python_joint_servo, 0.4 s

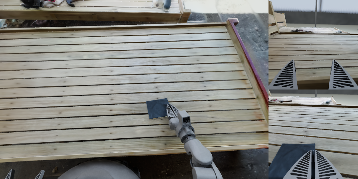R joints -47 -46 5 -93 37 -45 14, 656 -435 28, 78 12 -62, 16 -99 1, 8. L joints 127 -3 -7 -164 -6 17 -7, 341 243 161, 93 -3 -36, -3 -100 2, 119. Camera 477 -211 790, 36 -1 -93, -1 -100 1
right.servo_j([-0.829, -0.802, 0.088, -1.620, 0.641, -0.787, 0.253])
right.gripper.move(0.008)
left.servo_j([2.223, -0.044, -0.127, -2.857, -0.100, 0.302, -0.115])
left.gripper.move(0.119)

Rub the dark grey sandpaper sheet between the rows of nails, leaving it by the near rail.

right.servo_j([-0.888, -0.749, 0.090, -1.771, 0.662, -0.854, 0.165])
right.gripper.move(0.000)
